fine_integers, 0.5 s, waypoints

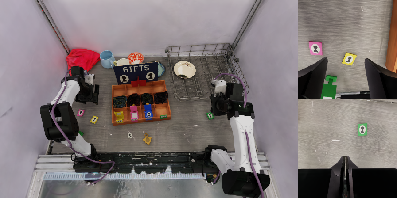R 214 -313 194, 56 9 -82, 18 -98 1, 0. L 323 348 97, 28 -3 -96, -6 -100 1, 66. Camera -167 -5 978, 50 1 -87, -1 -100 -2
21403,-31299,19448,-29478,-2671,-9182,0,32310,34823,9704,30916,-983,4390,6573

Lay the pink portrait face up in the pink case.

21392,-31298,19448,-29481,-2669,-9165,0,29999,43471,7561,30289,-2851,6354,6590
